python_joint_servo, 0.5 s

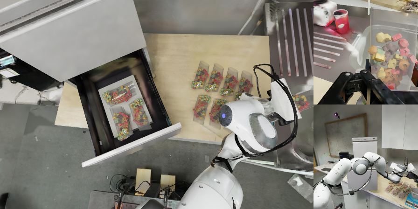R joints -39 45 -7 -74 -83 154 -76, 616 -659 238, 21 -87 -44, -97 -22 -3, 60. Camera 438 -208 952, 24 12 -96, 3 -99 -11
arm.servo_j([-0.675, 0.779, -0.127, -1.289, -1.440, 2.681, -1.330])
arm.gripper.move(0.060)

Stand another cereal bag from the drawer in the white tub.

arm.servo_j([-0.624, 0.905, -0.188, -1.224, -1.583, 2.691, -1.126])
